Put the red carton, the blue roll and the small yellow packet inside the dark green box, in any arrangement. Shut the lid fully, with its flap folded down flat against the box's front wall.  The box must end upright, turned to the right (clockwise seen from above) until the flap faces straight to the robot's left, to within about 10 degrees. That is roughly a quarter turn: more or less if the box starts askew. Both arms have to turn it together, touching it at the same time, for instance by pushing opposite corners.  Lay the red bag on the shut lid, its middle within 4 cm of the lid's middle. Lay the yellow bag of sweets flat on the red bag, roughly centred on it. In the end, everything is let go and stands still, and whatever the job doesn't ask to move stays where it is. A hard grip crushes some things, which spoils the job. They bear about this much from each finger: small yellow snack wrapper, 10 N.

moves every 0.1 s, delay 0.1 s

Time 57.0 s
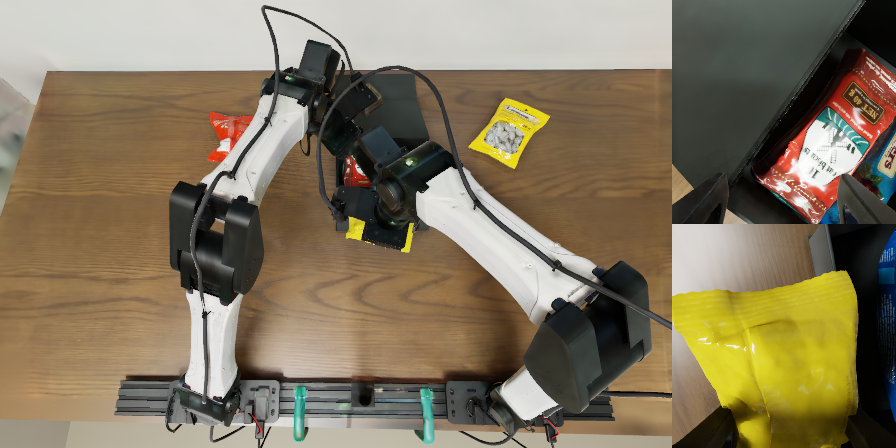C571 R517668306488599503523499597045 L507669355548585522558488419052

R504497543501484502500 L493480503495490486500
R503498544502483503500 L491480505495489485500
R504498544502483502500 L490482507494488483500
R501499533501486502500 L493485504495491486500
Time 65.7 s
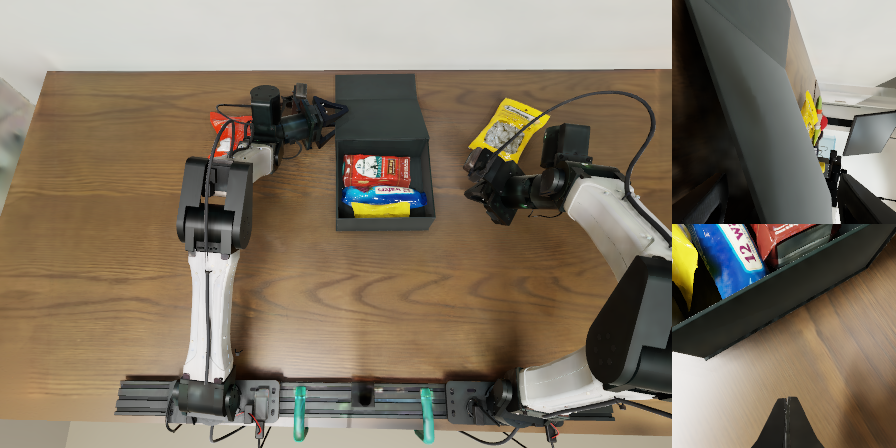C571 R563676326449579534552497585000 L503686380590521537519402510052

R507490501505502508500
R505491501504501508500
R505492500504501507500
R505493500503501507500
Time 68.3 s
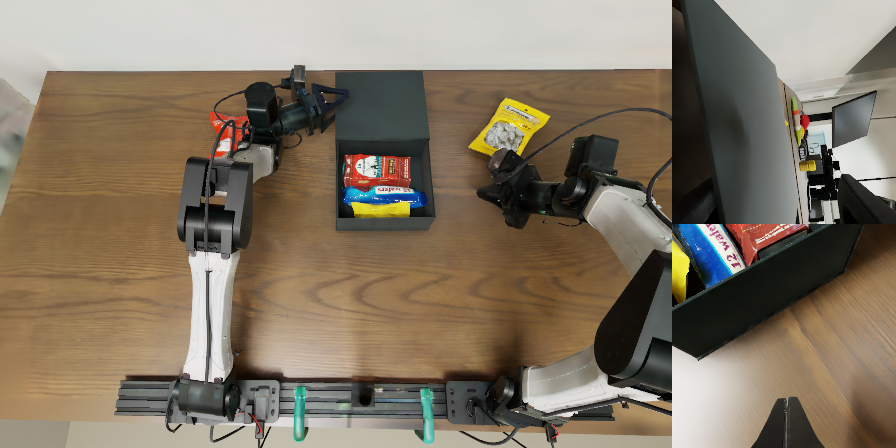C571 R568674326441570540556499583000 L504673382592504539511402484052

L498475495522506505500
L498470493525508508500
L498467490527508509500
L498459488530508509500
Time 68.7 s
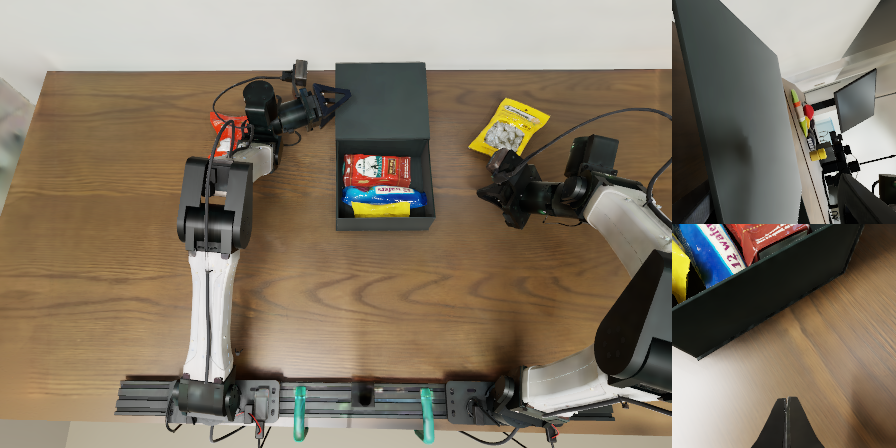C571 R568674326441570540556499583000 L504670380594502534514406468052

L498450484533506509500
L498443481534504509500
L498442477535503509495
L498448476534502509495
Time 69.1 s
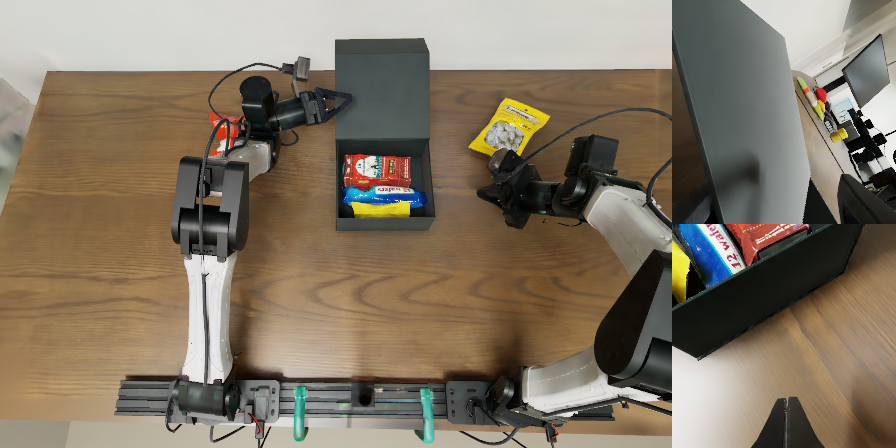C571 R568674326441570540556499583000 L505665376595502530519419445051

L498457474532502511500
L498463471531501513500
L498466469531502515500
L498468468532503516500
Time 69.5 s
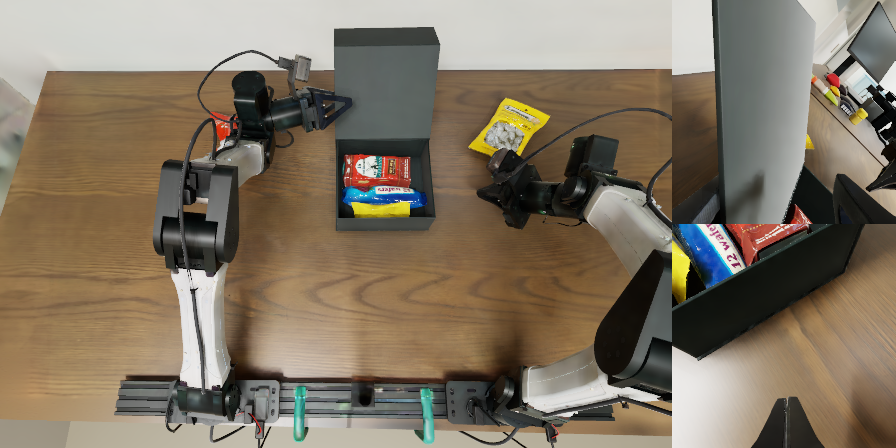C571 R568674326441570540556499583000 L504658369596506529526436427048

L497471466533503516500
L496474463534504516500
L494480461533504516500
L492484461533505517500
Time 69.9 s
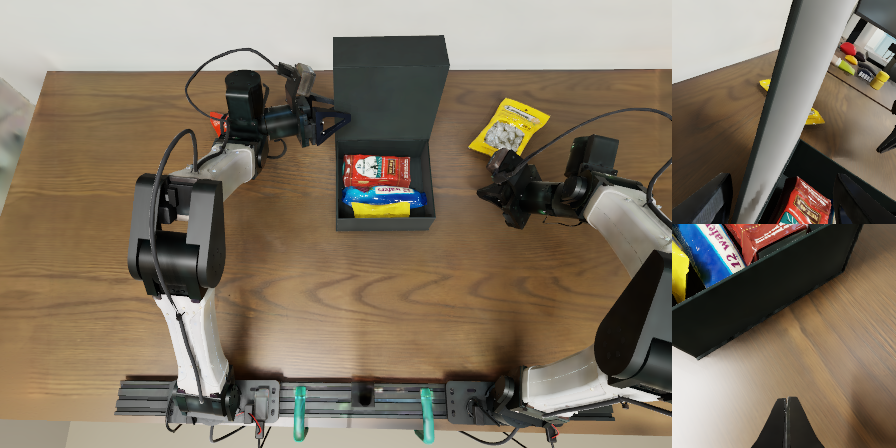C571 R568674326441570540556499583000 L502654359595514528531459414048

L491492460532503516506
L490497460533502515506
L491506460531499513508
L493511461530497512505
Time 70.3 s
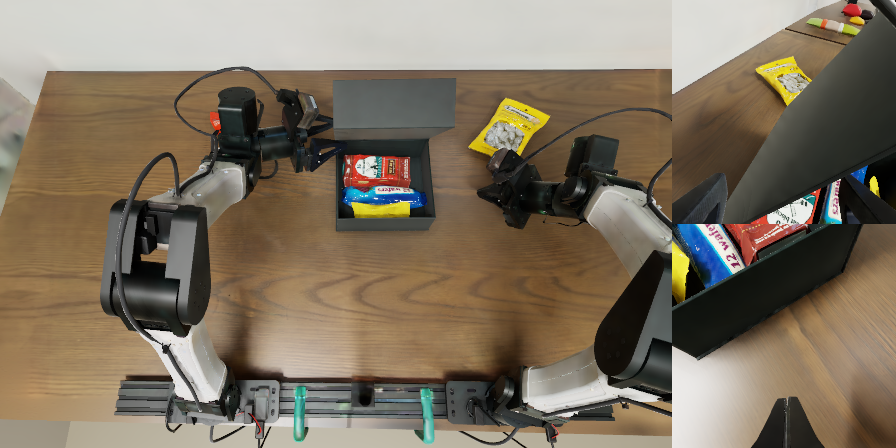C571 R568674326441570541556499583000 L500655347594521528531489406055

L495507473521496509500
L496511475519495509500
L496514475521494509500
L497512477515495507500
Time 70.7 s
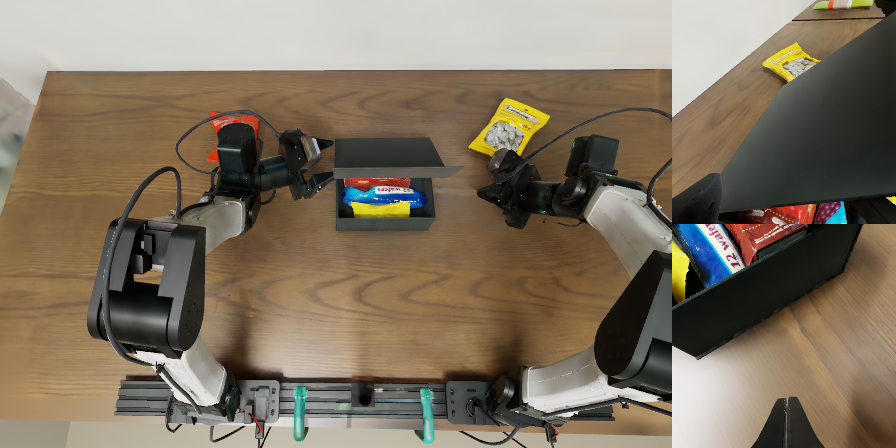C571 R568674326441570541556499583000 L499661338591521536534515407058

L495517479514494508508
L493517482517494508508
L494515484513495507500
L487512489506497505500
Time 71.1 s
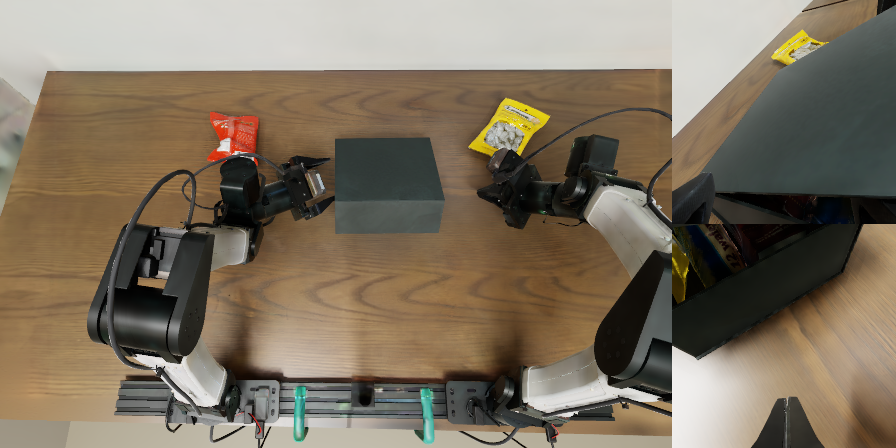C571 R568674326441570541556499583000 L497667332587520544537533413065

L481509494502498503500
L478507494
L482506494
L485505492
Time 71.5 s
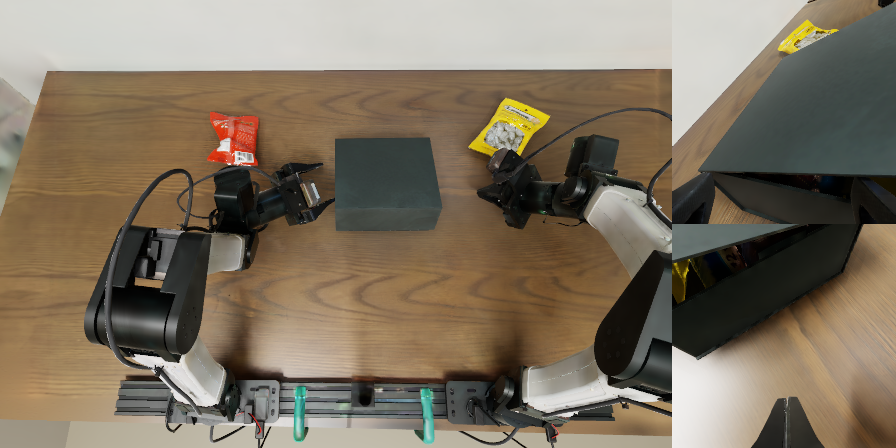C571 R568674326441570541556499583000 L493668331586521547537539416066

L487505492
L486506492
L487506491
L488507491497501500500
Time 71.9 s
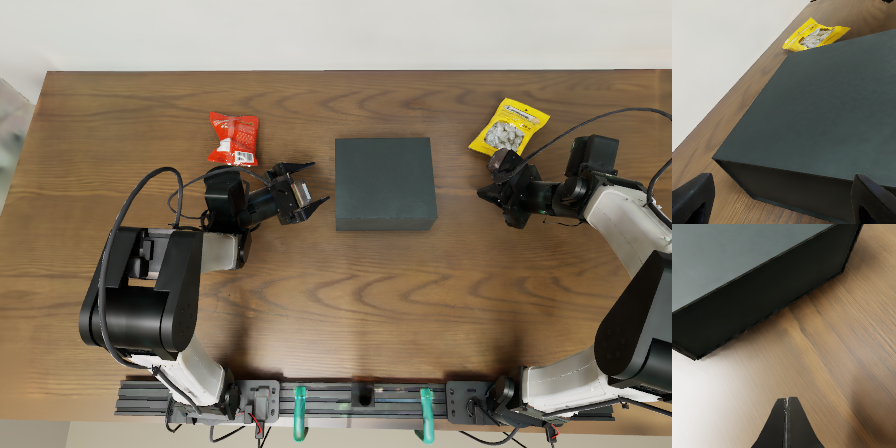C571 R568674326441570541556499583000 L490668331586520548537540416066

L488507491497501500500
L488507491497501500500
L491506491
L494505492
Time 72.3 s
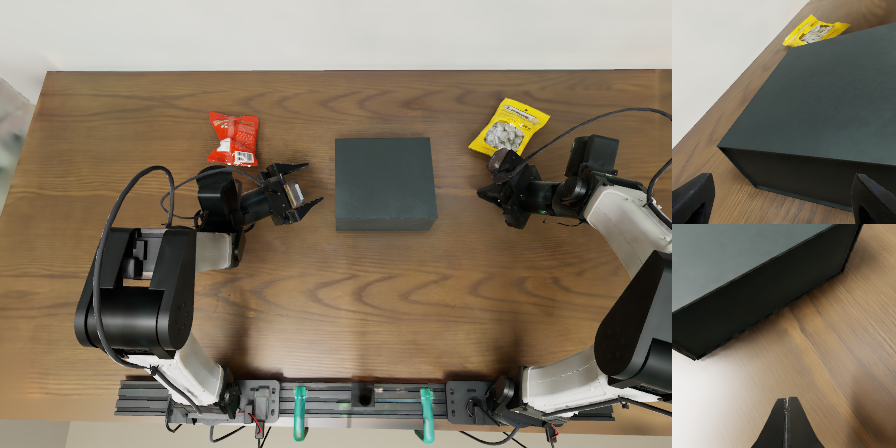C571 R568674326441570541556499583000 L487669331586520548537540416066

L496505492
L496505492
L496505493
L496505493
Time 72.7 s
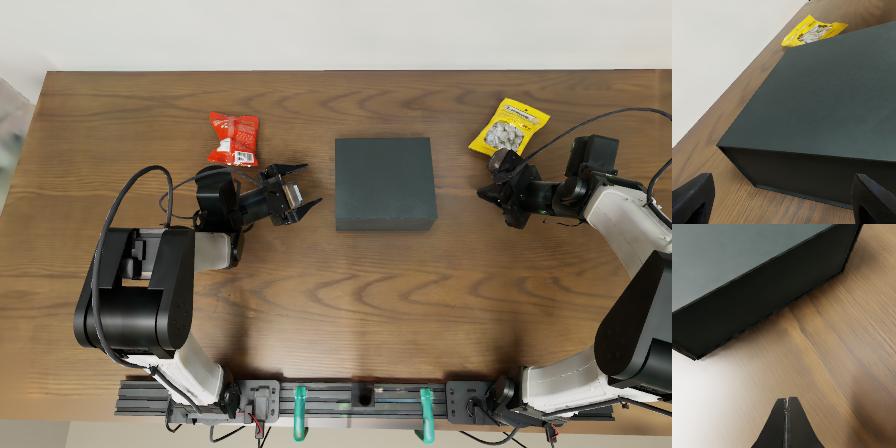C571 R568674326441570541556499583000 L487669331586520547537540416066

L497503494
L498501496
L499499498
L500498499
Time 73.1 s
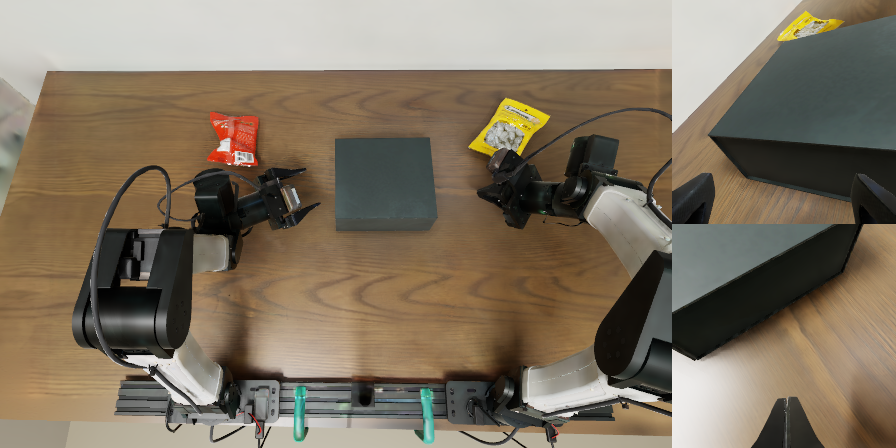C571 R568674326441570541556499583000 L486671329586522546537537415066

L500497499
L500497500
L500497500
L500497501
L500497501
L500497500
L500497501
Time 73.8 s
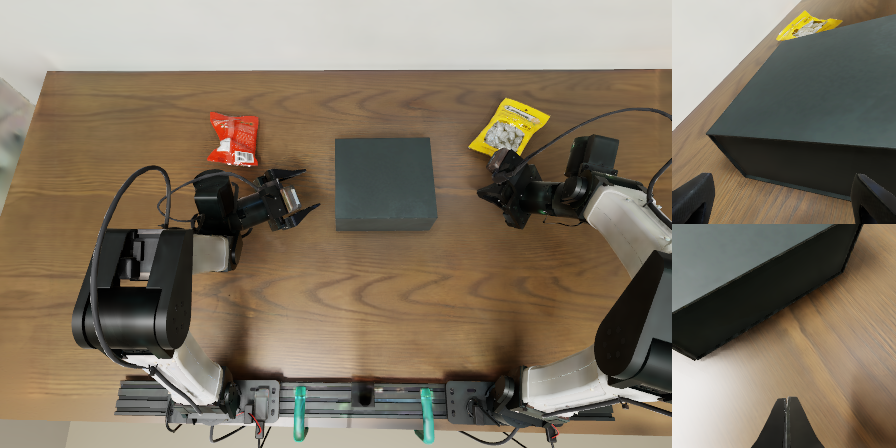C571 R568674326441570541556499583000 L486671329586522546537537415066

L500498500
hold
hold
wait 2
R489508495498500498500 L501506511494499502484
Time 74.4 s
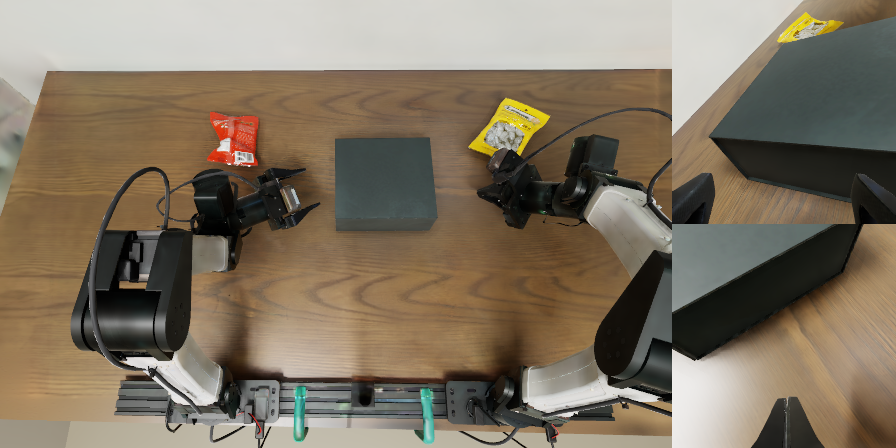C571 R568674326441570541556499583000 L486670329586521546537537415066

R477516490497501496500 L502511522487498504484
R477519487496501497500 L503505527492498504492
R470526480492501498500 L503504535494497506483
R469528481492502497500 L504514535488497507483
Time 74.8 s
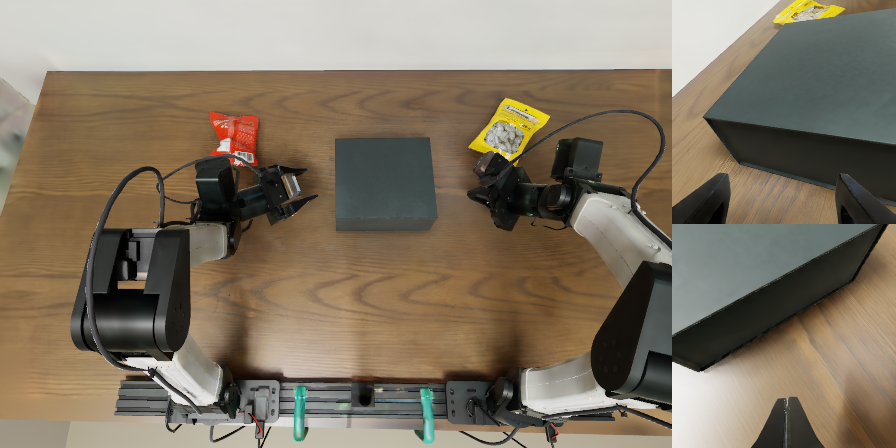C571 R563676325444571541555495583000 L485673333585530544537526411046

R472524482492502497500 L505516531490497506492
R475519485493503498500 L506518535490497507482
R480514489494504499500 L506521534486496507483
R483513490495503500500 L506518531490497507492
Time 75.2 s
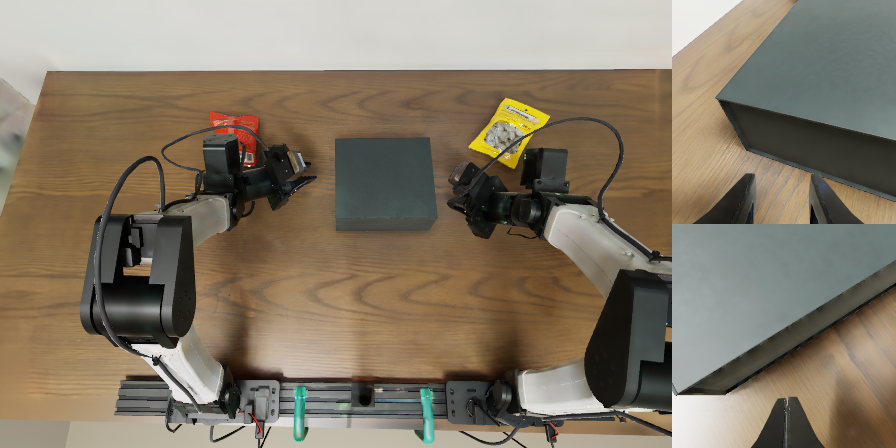C571 R555680323445574539555496584000 L485675340582540541538515409025

R491512490495503500500 L508516528491497506483
R497511491495502500500 L509516525490497506483
R498510491496501500500 L511517523490496506500
R497509492497501500500 L509516520492497505500
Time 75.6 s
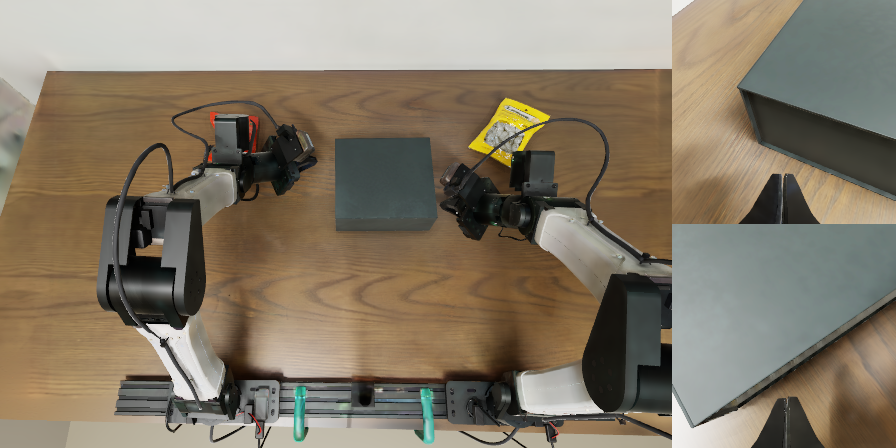C571 R551681322446575539556497583000 L487679348578551537541504409000

R497509492497501500500 L510514515494497503500
R498509492497500500500 L511513512496498502500
R498507493 L513513509497499501500
R499504496 L514512509
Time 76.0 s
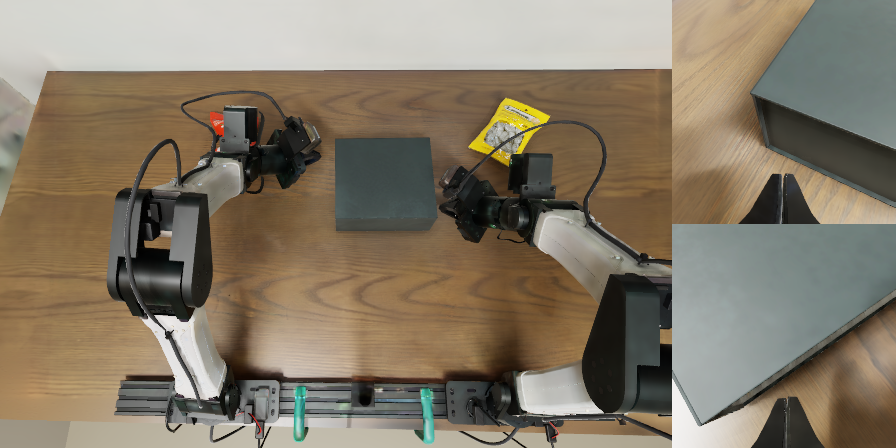C571 R551682321447575538557499582000 L489680351575555536542502409000

R499504497 L514512509
R499502499 L513510510
L511509509
L508509508
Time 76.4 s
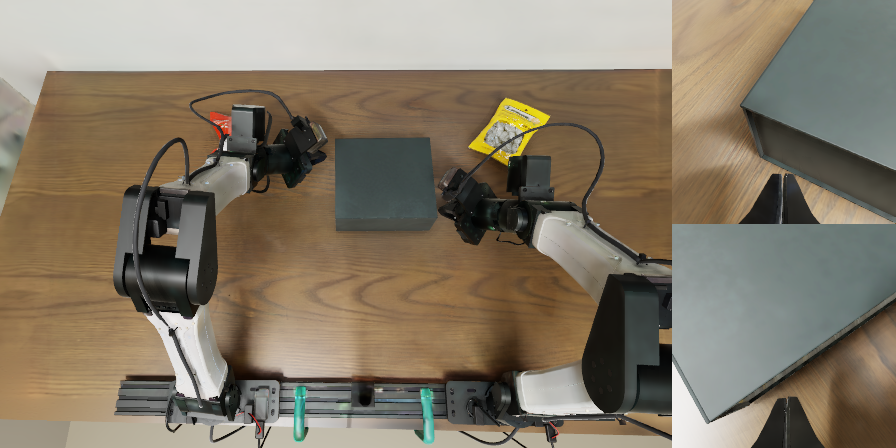C571 R551683320446576537557500582000 L492681351575555535542501409000

L506509508
L506509508
L506509507
L505509504
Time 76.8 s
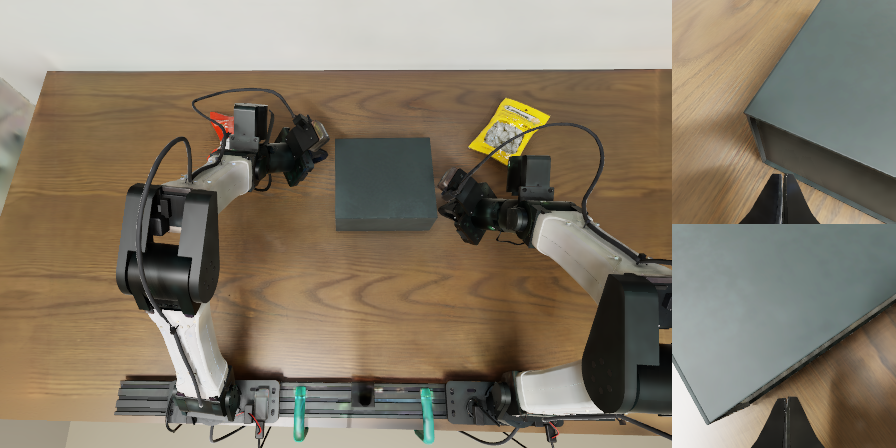C571 R550683320446576537557500582000 L492681353575556536542501409000

L503505502
L501501503
L500499502
hold
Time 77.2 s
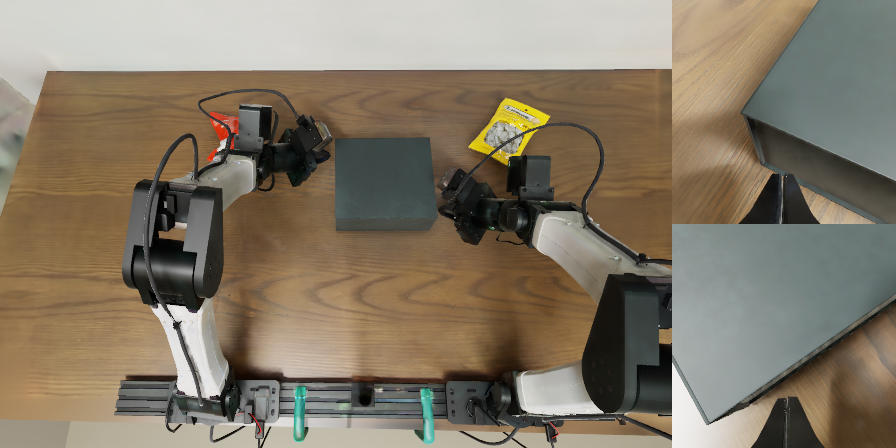C571 R550683320446576537557499582000 L493683353575556535543500410000

hold
hold
R498501500 L503501500
R496501500 L505501500
R495501500 L506501500
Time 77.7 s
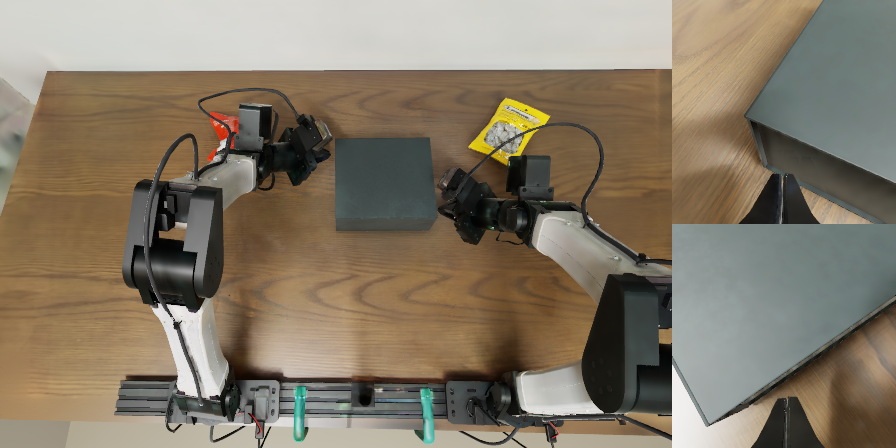C571 R550683320446576538556499583000 L494683354575556536543501410000

R496501499 L506500500
R494502495 L507499505
R491502490 L509499509
R486501484 L513499514
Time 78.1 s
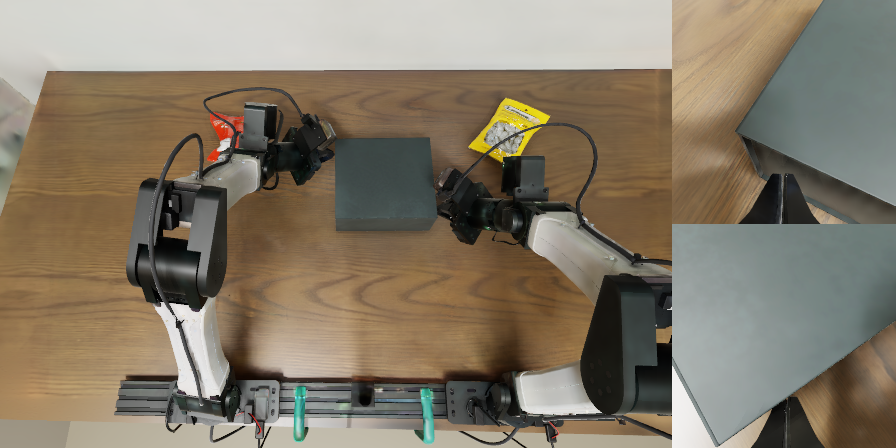C571 R548683320446576537556499583000 L496683355575556536542501409000

R482497481 L515500516
R477496479 L520501515
R474496480 L524501513
R473495482498500503500 L527501510491500500500
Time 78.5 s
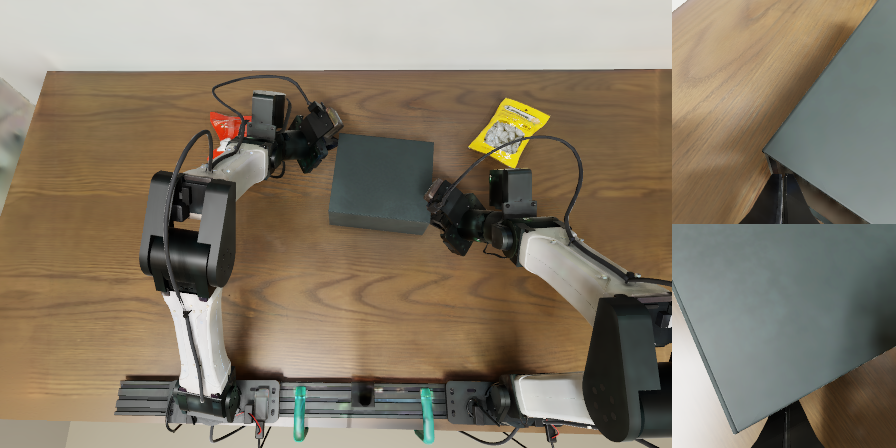C571 R544684315449577538557497582000 L499682362574556538544503410000

R472495483498500503500 L530501507484500500500
R472494486499500503500 L532500506481500500500
R471493488500500504500 L534500504480500499500
R475493492500501504500 L532500501482500499500
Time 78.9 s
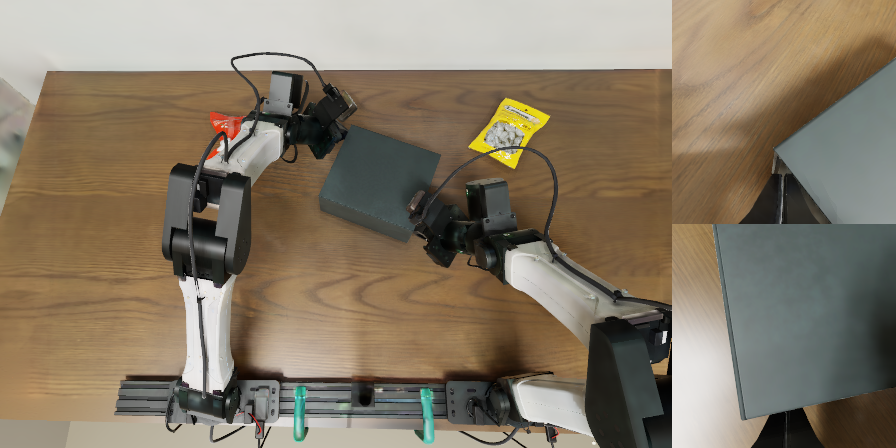C571 R536685309449578536556499583000 L505683367571564531547490412000

R479493494500501503500 L530500499485500498500
R486493497500501503500 L524499496490501498500
R492492500501501502500 L517499493494502497500
R496492501 L513499491497503497500
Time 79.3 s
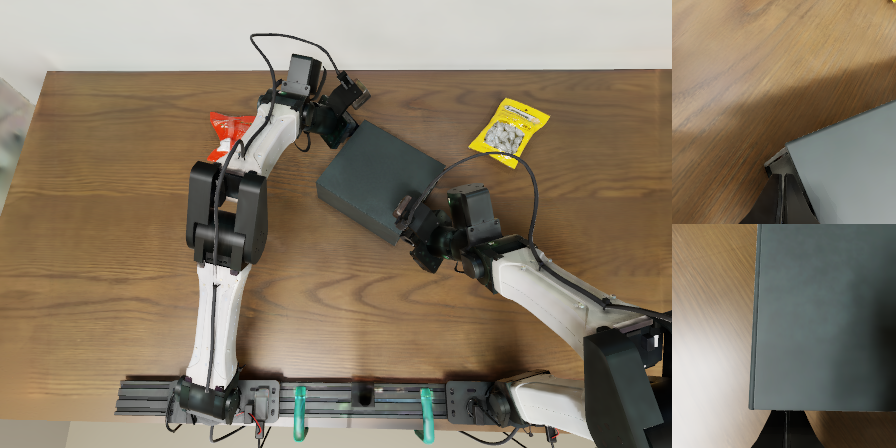C571 R530685307448578535556500583000 L511683369569568524550479416000

R496493501 L512499491497503497500
R496492501502500502500 L511500490497504498500
R497493501502500502500 L511499491498504498500
R512493501 L499495493498504498500
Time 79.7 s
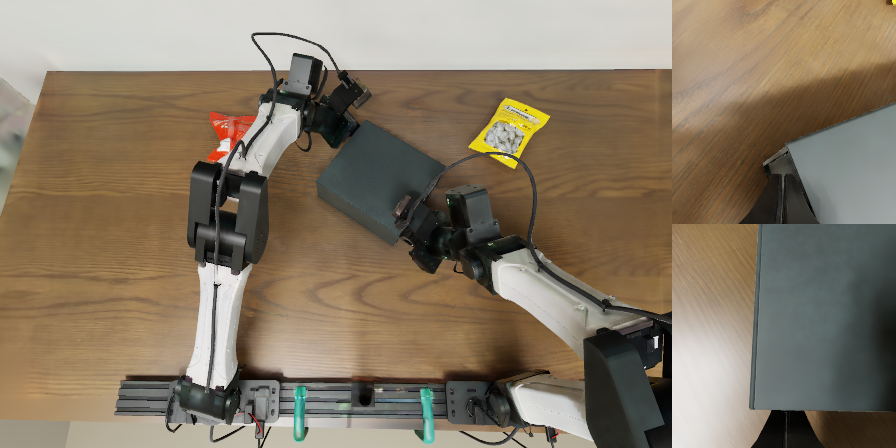C571 R530685307448578536557501582000 L511683369569568523550478417000

R528494501 L485492496498503498500
R532496501 L480490499500503498500
R532501509499497501500 L472490494502502498500
R529503518497495501500 L468490487503501499500
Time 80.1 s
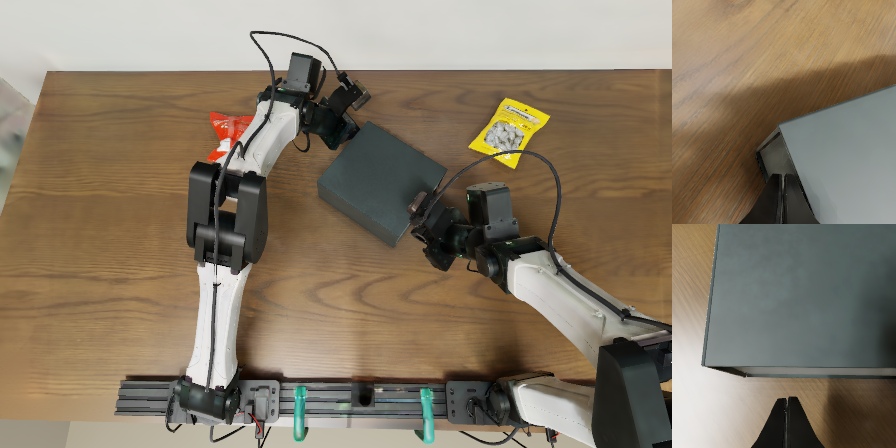C571 R537683308447576538559501581000 L511682366571568518547473416000

R530500531497495501500 L460490479
R521497530501495501500 L466481486505499500500
R521497531501494502500 L467473488508499500500
R524499530499494502500 L466473485508499500500
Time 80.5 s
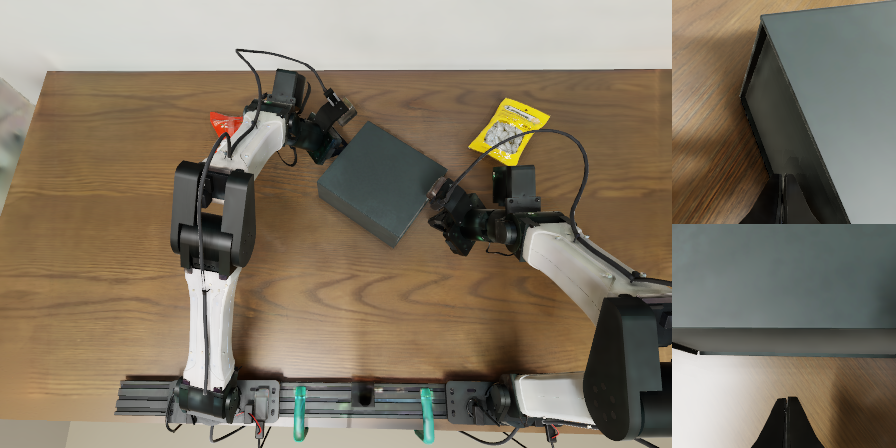C571 R545683314446577533558506582000 L504686359572568514546469417000

R530500537499496502500 L462478478506499501500
R523499529501496502500 L466481485506498501500
R522500529500496502500 L466482485507498501500
R525500530498496502500 L466483481507499501500
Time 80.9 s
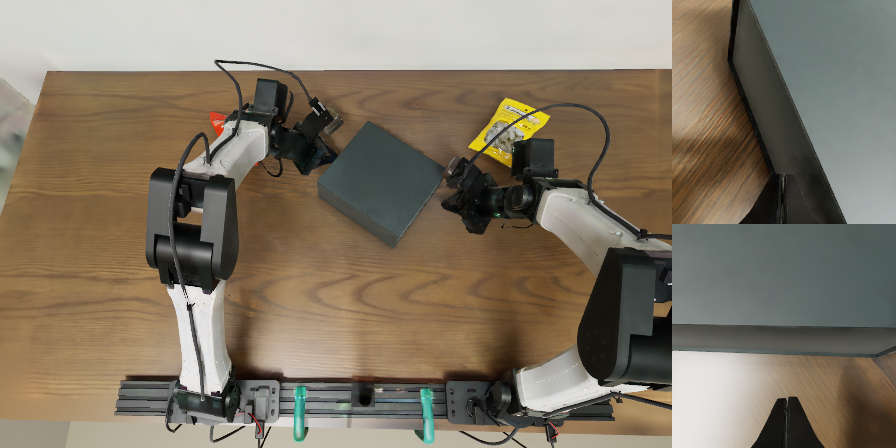C571 R553683324444577529556509583000 L497684352572568514545469416000

R531501537498496502500 L463483476506499501500
R526502529500497502500 L468483485507498501500
R518502533500496502500 L467483483507498502500
R512502536498496503500 L465485477506499502500
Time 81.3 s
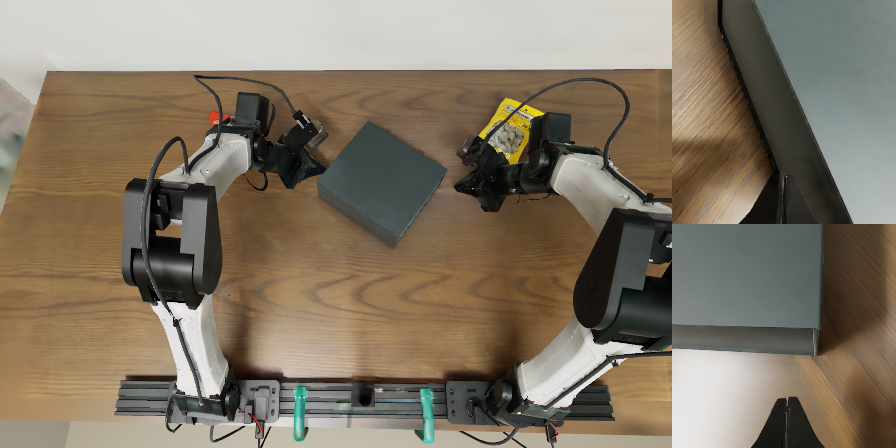C571 R560682333442578525554513583000 L490683344572567515545470416000

R512503542497496503500 L462486472506499502500
R498504535497497503500 L473490470506499501500
R487505527498498503500 L486494469505499501500
R481505520497498503500 L494496471505499501500
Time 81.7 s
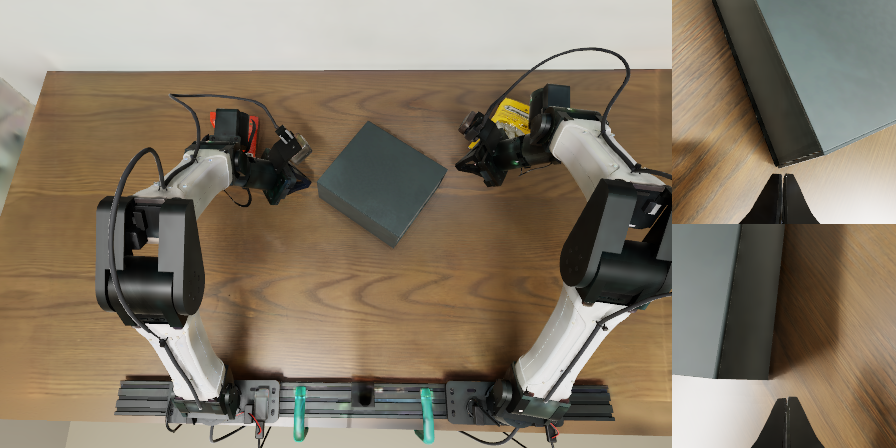C571 R561681345440577522551516584000 L483682335572567516546471416000

R480506513495498504500 L494496478504499502500
R489507507495500503500 L499495484503498502500
R498508503496501502500 L503496490504498502500
R502508502497501502500 L503497491503498502500
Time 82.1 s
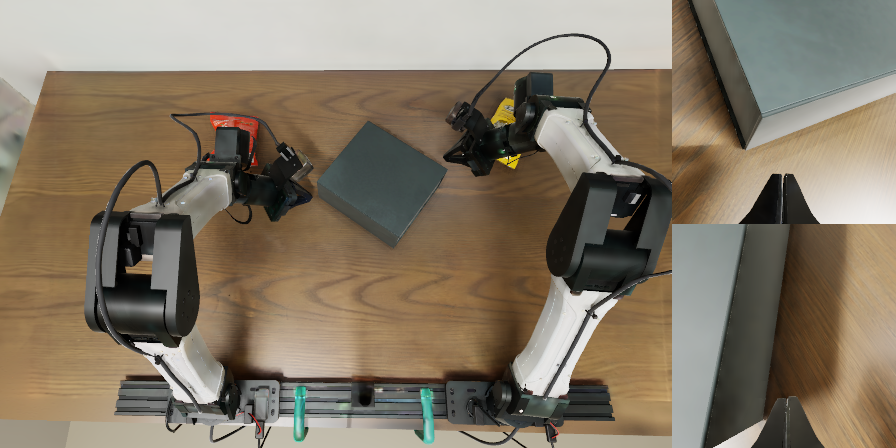C571 R556681349438576519549517586000 L485683328573566516545472415000

R502508502497501502500 L501497492502497502500
R502508501497501502500 L498497494502496502500
R502508501497501502500 L497496495502496503500
R502507501 L497496496502496503500
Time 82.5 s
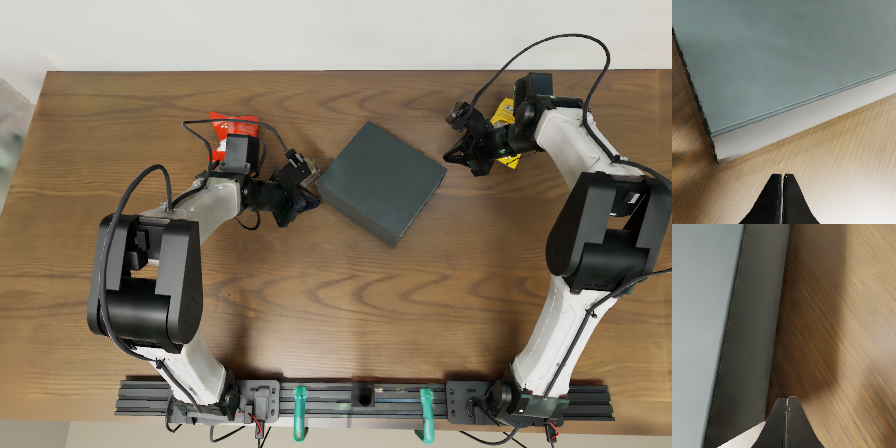C571 R555681349438576519549519585000 L488684326574566516543472414000

R502504501 L497497496502496503500
L495497497502496503500
L492496498502496503500
L490495500503496504500
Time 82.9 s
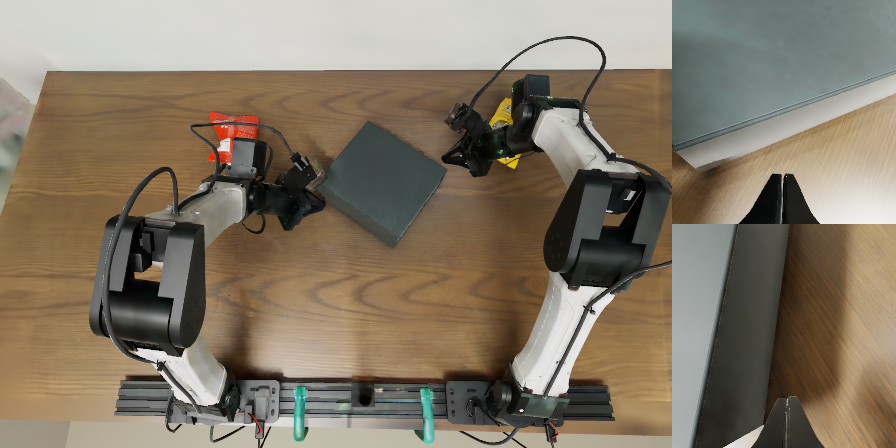C571 R555683350437576518549521585000 L491685324574566515543471415000

L489494500503496504500
L489494501503496503500
L490494500503497503500
L491495502503497503500
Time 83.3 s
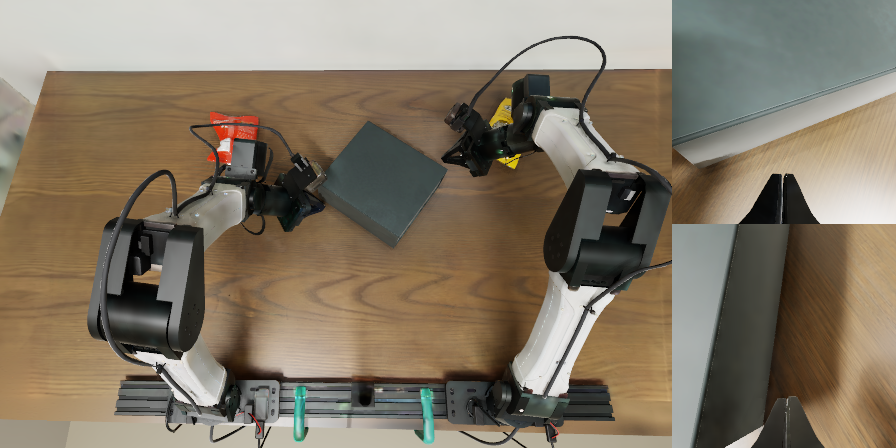C571 R555682350437576518549521585000 L490684324573566516544472415000

L493498501502498502500
L495501501
L496501501
L497500501
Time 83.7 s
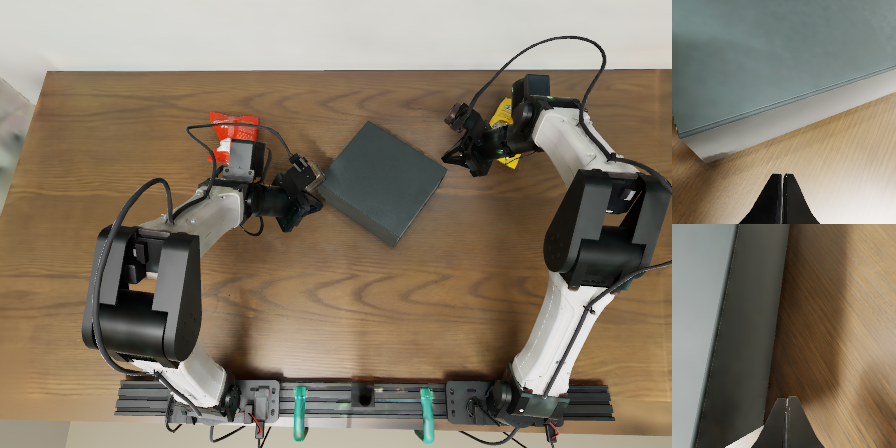C571 R555682350437576518549521585000 L489683324572567519546475415000

hold
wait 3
R497500497 L503500504
R494500494 L505500508
R490501490 L508500511
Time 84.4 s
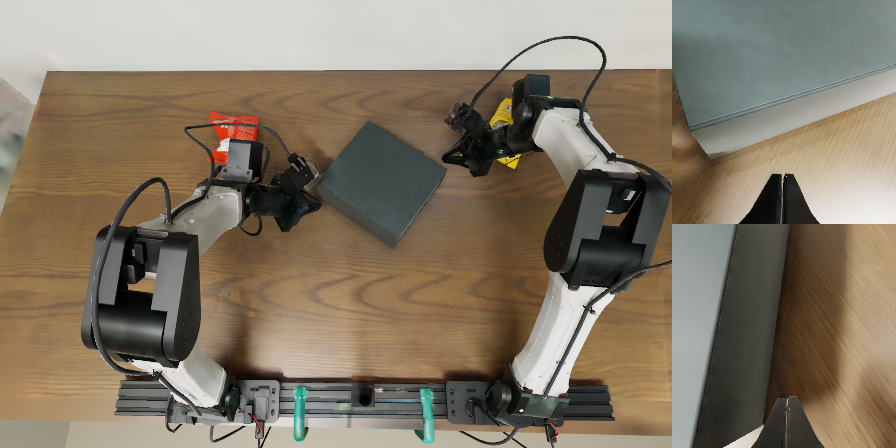C571 R555683350437576518549521585000 L489683324571567519547475415000

R487501486 L510499515
R489496487 L509500516
R489489489 L509503513
R491485488503500499500 L508506513
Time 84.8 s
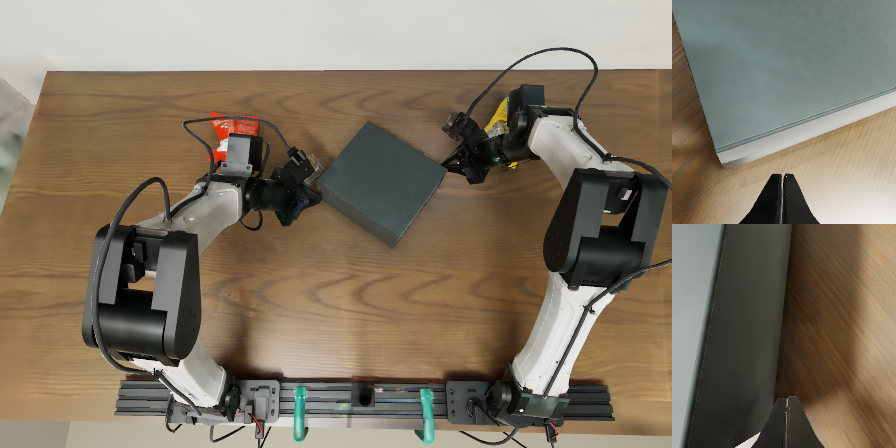C571 R554687347437576516550524583000 L489682327571567521548476415000

R492484484503502499500 L507506517
R494486478502504499500 L505506523
R496488475502506499500 L504506525
R496489473501507499500 L504506527
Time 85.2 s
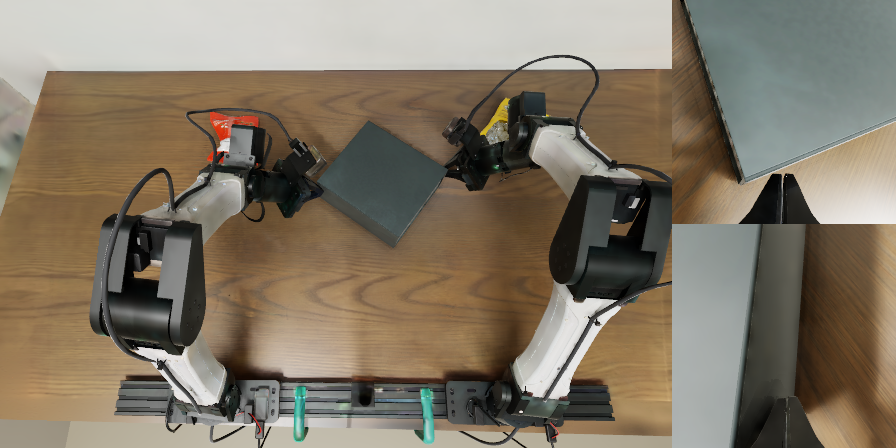C571 R554686343437576520553522582000 L490682332571567521548475416000

R495490469499508500500 L505505531
R493492468498509501500 L506505531
R491493467498509501500 L508505530
R489494466498509501500 L509505528
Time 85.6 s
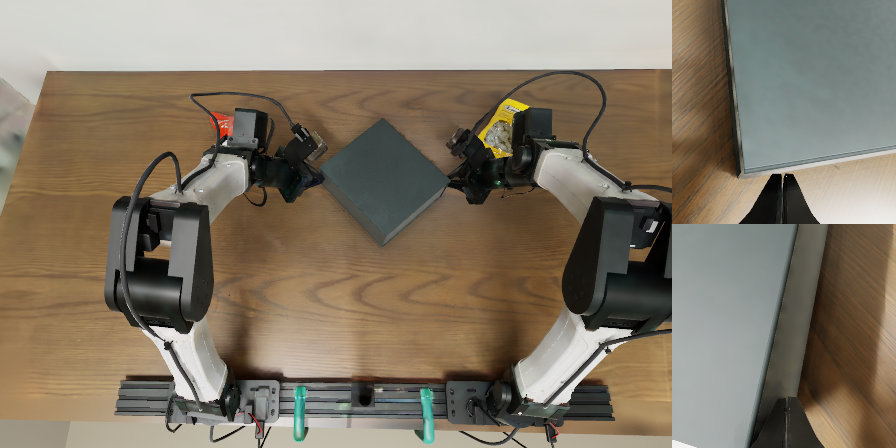C571 R555685336441576527561519577000 L490682339571568520548474416000

R486495467498508502500 L510504528
R483495467498508502500 L512505527
R481496468497507501500 L513505525
R483496474497504501500 L512506518
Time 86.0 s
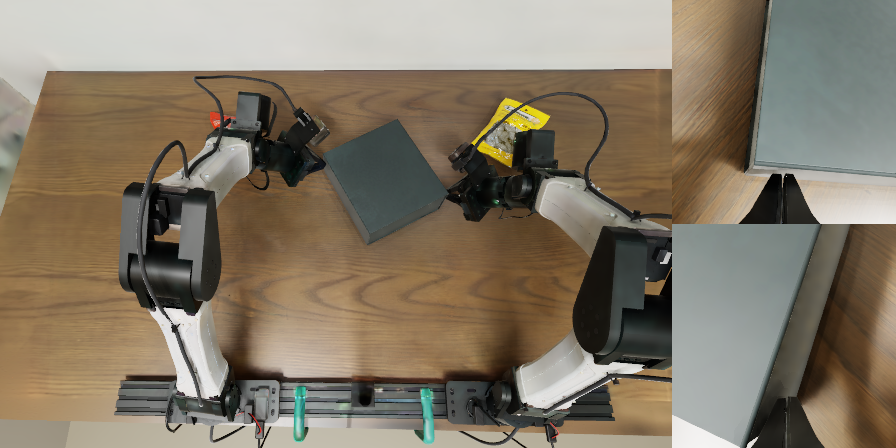C571 R553684329444576533568520570000 L491681348571568521549476416000

R483497478498503501500 L513506514
R484497480500503502500 L515506512
R483497479499503501500 L516506513
R484497479 L517507511498502499500
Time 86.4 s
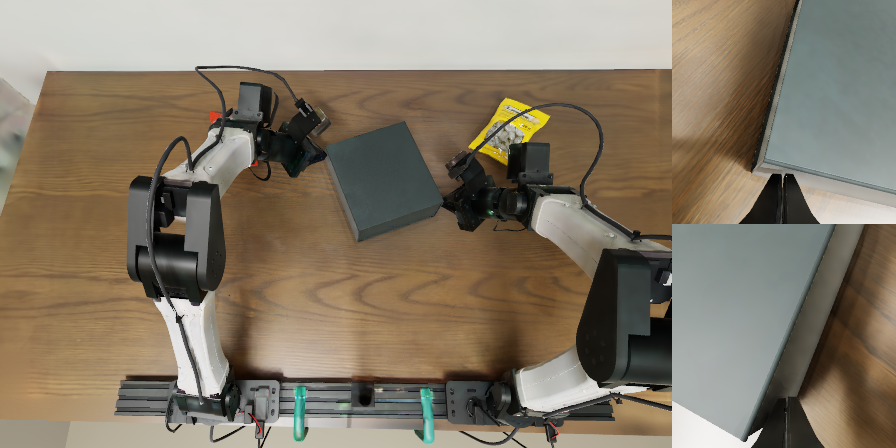C571 R551684325446576536573520566000 L491681353570568522549477416000

R486497483499501501500 L517508507498502499500
R486498484 L517509505498503499500
R485498483500500501500 L518509505498503499500
R484498482500500501500 L520509507498503499500
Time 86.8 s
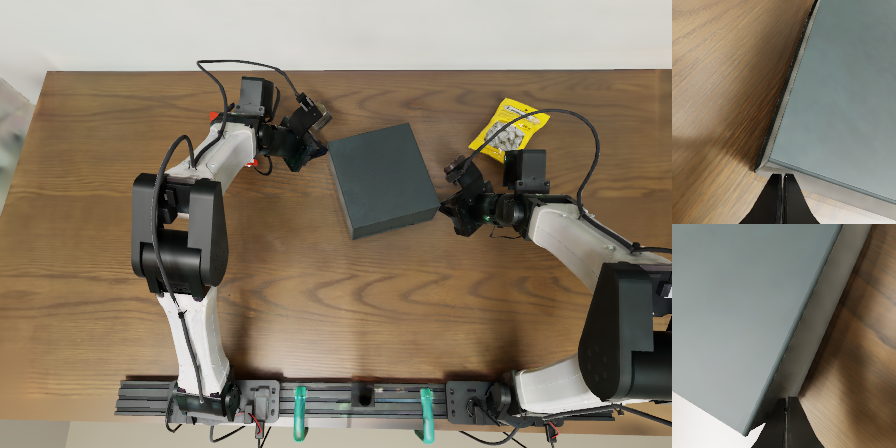C571 R550684322448577537575521563000 L492680355570568523550477416000

R484498483 L519510505497503499500
R486498486 L518510502497503499500
R488497488 L517510499497503498500
R488497488 L517510498497503498500
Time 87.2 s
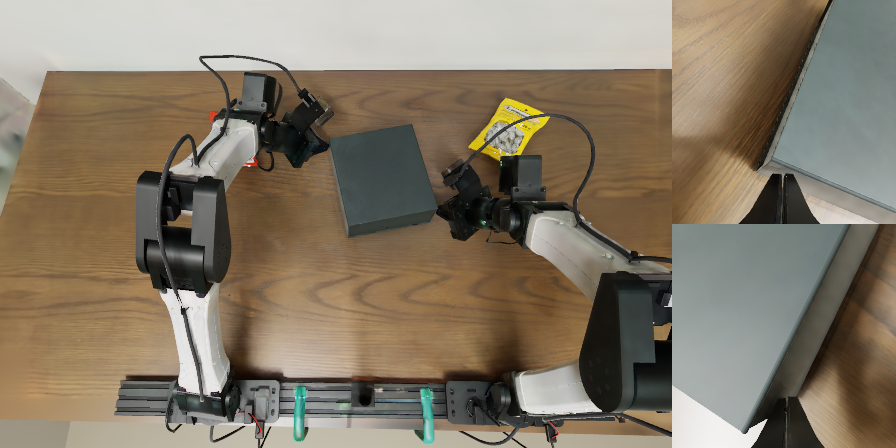C571 R549684321449577538577521561000 L493680357570568524550478416000

R488497488501497502500 L517510498497504498500
R488497488501497501500 L517510498497504498500
R490497491 L515510497497504499500
R492497496 L512508495497503499500
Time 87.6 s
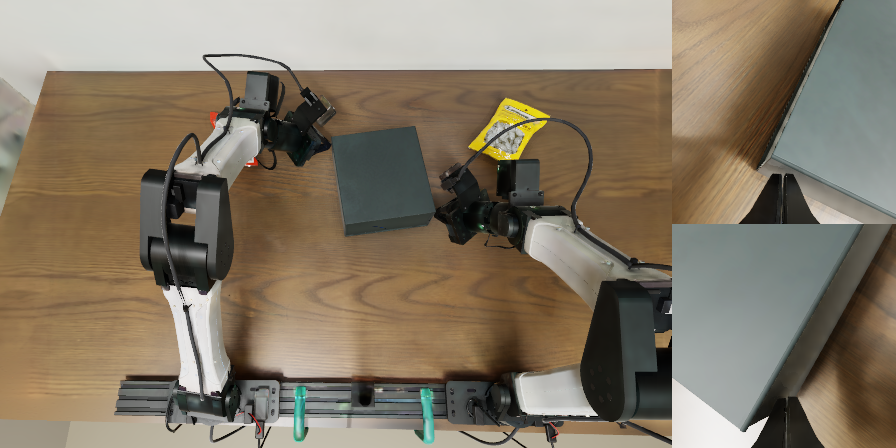C571 R548684319449577538576521561000 L494681358570568523550478416000

R493498496 L511506494498503498500
R494498497 L510505494498503498500
R496498499 L509504494498502498500
R496498500 L507503496
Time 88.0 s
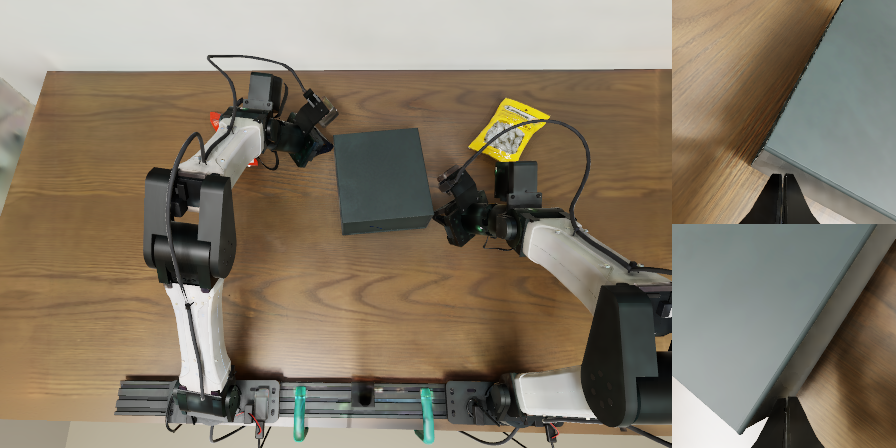C571 R547684318449577537576521562000 L495682358570568522549477416000

R497498500 L507502496
R497498500 L507502496
R497498500 L507502496
R497498500 L506501496
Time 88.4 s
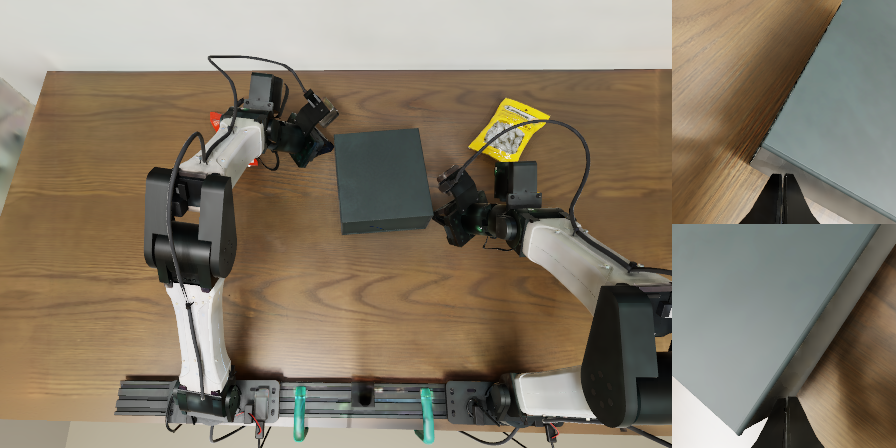C571 R547684318448577537576521562000 L495683358570568522549476416000

R499498501 L504500496
L504500496
L504500497
L504500496
L503500497
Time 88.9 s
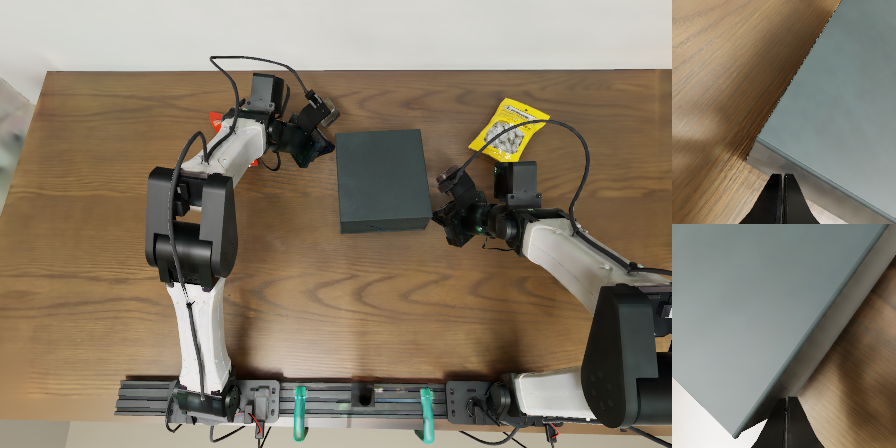C571 R546684318448577537575521562000 L496683358570568521549476416000

L503500497
L501501497
L501501497
L501500497
